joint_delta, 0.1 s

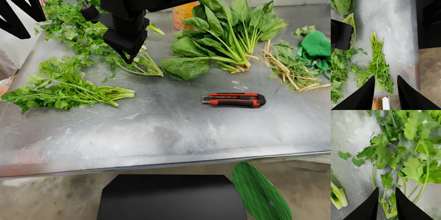R joints -99 0 108 -85 -101 -14 64, 548 123 43, 13 14 -98, 93 -36 7, 26. L joints 136 -54 -120 115 115 -41 -78, 405 197 219, -1 -16 -99, -100 9 0, 35. Torso joints 220. Base. Camera 220 24 318, 50 1 -86, 1 -100 0

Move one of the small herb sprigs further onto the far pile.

R505500500505500500498501 L500500500500500500500501
